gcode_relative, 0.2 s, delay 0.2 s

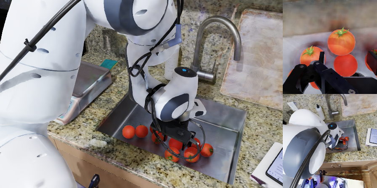R 467 -113 98, 0 0 -100, 1 100 0, 74. Camera -92 -307 825, 66 41 -63, 53 -85 0

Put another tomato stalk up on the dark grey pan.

G91 G1 X0.2 Y0.1 Z-1.9 A0.0 B0.0 C0.0 S73.2
